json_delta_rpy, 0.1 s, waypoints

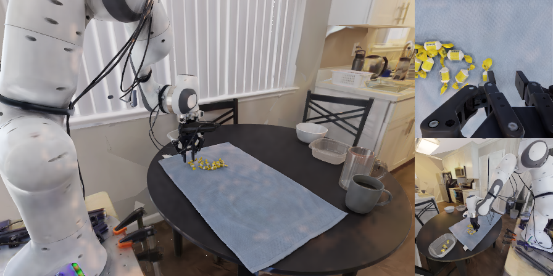R 461 248 59, -4 -2 -100, -97 22 3, 31. Camera 58 -499 528, 51 76 -40, 83 -55 0

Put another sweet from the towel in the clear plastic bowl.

{"arm": {"position": {"x": 16.0, "y": 8.3, "z": -1.3}, "rotation": {"roll": 1.0, "pitch": -1.9, "yaw": 1.0}}}
